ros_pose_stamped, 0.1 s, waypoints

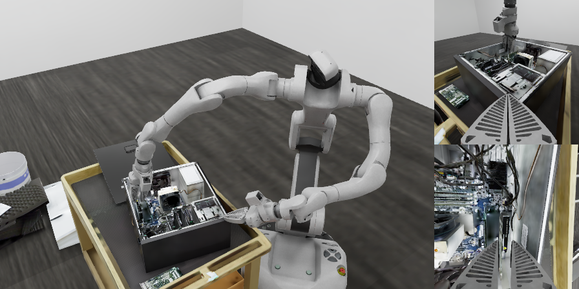R 305 -756 134, -2 -22 -97, 57 -80 17, 24. L 394 -322 197, -17 -85 -50, -98 19 0, 0. Base. Head -53 44. Camera 1517 -111 1347, -81 -18 -56, -22 98 0
right_pose: {position: {x: 0.3050, y: -0.7557, z: 0.1341}, orientation: {x: 0.948, y: 0.297, z: -0.042, w: 0.105}}
right_gripper: {position: 0.0243}
left_pose: {position: {x: 0.3942, y: -0.3219, z: 0.1974}, orientation: {x: 0.550, y: -0.668, z: 0.318, w: 0.387}}
left_gripper: {position: 0.0000}
base: {forward: 0.0000, left: 0.0000, turn_left: 0.000}
head: {pan: -0.921, tilt: 0.774}

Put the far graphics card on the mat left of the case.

right_pose: {position: {x: 0.3041, y: -0.7576, z: 0.1264}, orientation: {x: 0.947, y: 0.303, z: -0.043, w: 0.101}}
right_gripper: {position: 0.0249}
left_pose: {position: {x: 0.3949, y: -0.3212, z: 0.1954}, orientation: {x: 0.553, y: -0.666, z: 0.317, w: 0.386}}
base: {forward: -0.0001, left: -0.0001, turn_left: 0.000}
